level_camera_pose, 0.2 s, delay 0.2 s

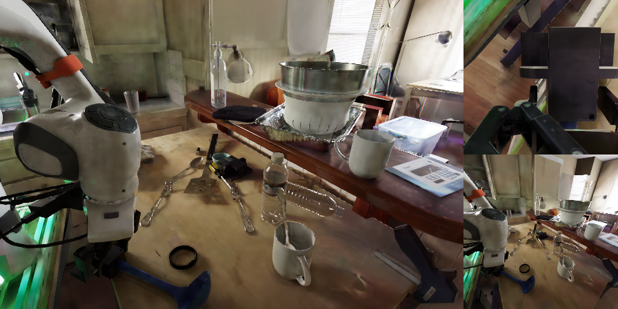R -254 446 377, -25 96 10, 39 1 92, 63. Camera 474, 1 45 89, 100 -1 0
R437611344475596510539501592063

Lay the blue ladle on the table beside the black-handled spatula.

R436611345476596510539500592063
